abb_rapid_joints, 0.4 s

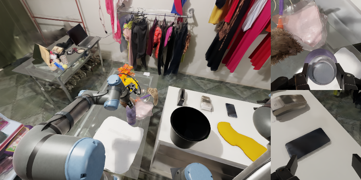R joints -149 -145 -46 -91 136 -107, 452 -958 198, 54 49 -68, 66 -75 0, 88. L joints -100 -92 -115 -52 76 50, 470 23 249, 14 -27 -95, -89 -46 0, 46. Camera -119 9 1035, 68 -3 -73, -5 -100 0
T_ROB_R: MoveAbsJ [-149.3,-144.8,-46.4,-90.8,135.9,-107.1], vmax, fine, tool0;
T_ROB_R: g_MoveTo 87.6;
T_ROB_L: MoveAbsJ [-100.1,-91.9,-114.8,-52.0,76.1,50.1], vmax, fine, tool0;
T_ROB_L: g_MoveTo 45.8;

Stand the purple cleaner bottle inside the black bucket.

T_ROB_L: MoveAbsJ [-101.8,-87.7,-105.6,-64.9,76.4,48.5], vmax, fine, tool0;
T_ROB_L: g_MoveTo 5.2;
